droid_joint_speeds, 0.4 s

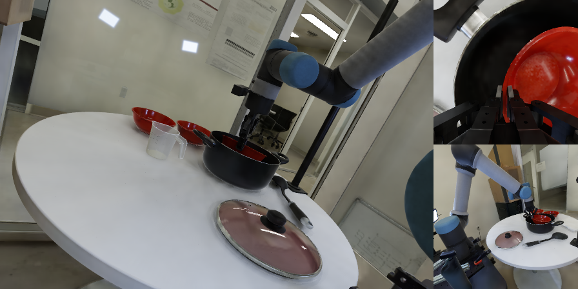R joints -202 -62 106 -139 -93 -57, 599 -112 122, 4 -7 -100, 57 -82 8, 5. Camera 61 456 280, 73 -65 -24, -54 -75 39

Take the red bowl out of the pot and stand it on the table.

[0.15, -0.27, 0.17, -0.20, -0.25, 0.12, 1.00]
